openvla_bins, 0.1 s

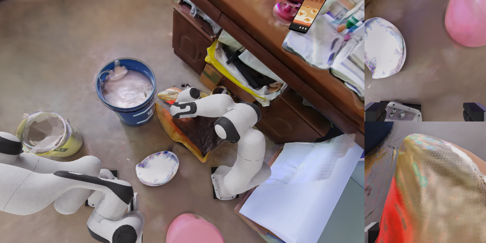R -37 -148 1284, -39 6 92, 57 -77 30, 78. L -206 424 788, -12 28 95, 13 96 -26, 78. Camera 1200, 12 -28 -95

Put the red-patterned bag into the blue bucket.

128 128 128 128 129 128 235 128 128 128 128 128 128 255
